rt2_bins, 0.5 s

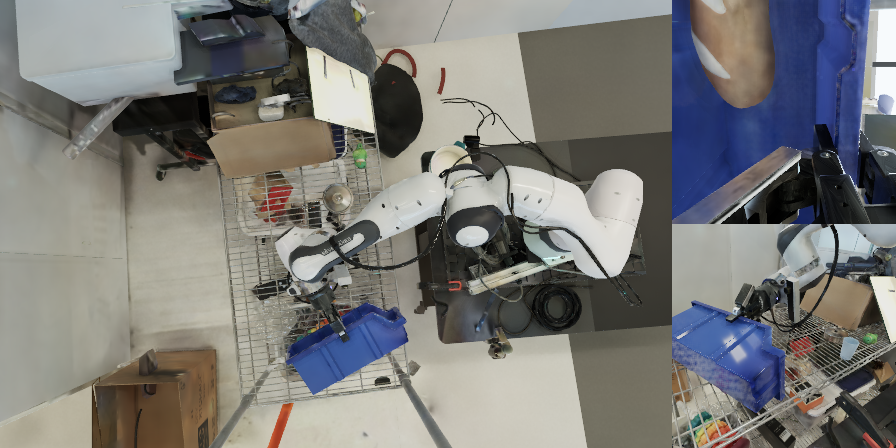R 618 269 132, -44 85 -28, -10 26 96, 14. Camera 633 78 1524, 0 -9 -100, -100 4 0

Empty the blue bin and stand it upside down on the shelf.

0 129 129 127 128 128 128 242
